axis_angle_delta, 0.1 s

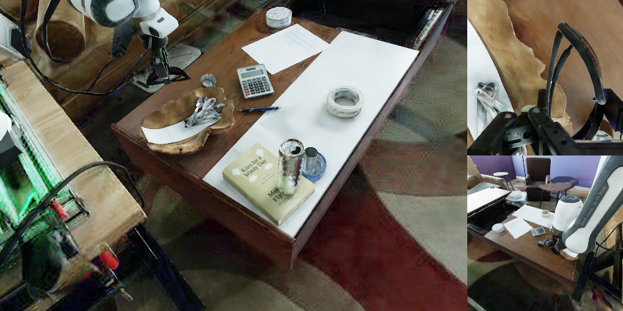R 457 185 130, 2 2 -100, 54 84 3, 54. Camera 148 -593 716, 34 52 -79, 76 -65 -10

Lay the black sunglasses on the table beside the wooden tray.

position: 0.0 4.9 -3.3; rotation: -0.13 0.08 0.99 9.6; gripper: 1.4
